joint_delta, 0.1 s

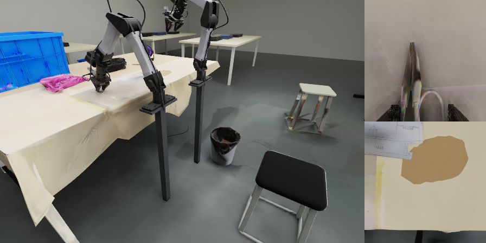R joints -14 76 100 -83 -7 -11, 276 -273 1072, 51 0 -86, -1 -100 -1, 94. L joints 6 115 67 -13 5 11, 455 259 756, 48 -5 -87, -11 -99 0, 35. Camera -564 879 1143, 47 -73 -50, -84 -54 0

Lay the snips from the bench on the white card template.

L500504500493497495487
